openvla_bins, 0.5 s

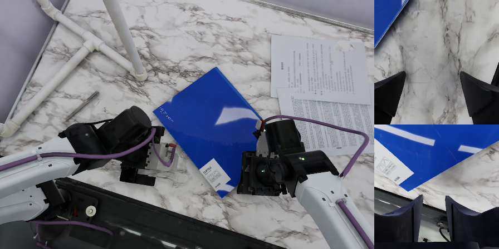R 157 167 684, -26 24 94, 96 13 24, 39. L -106 93 717, 52 29 80, -16 96 -25, 91. Camera 748, 0 -24 -97

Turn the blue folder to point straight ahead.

143 93 123 133 131 94 90 130 127 128 128 127 124 255
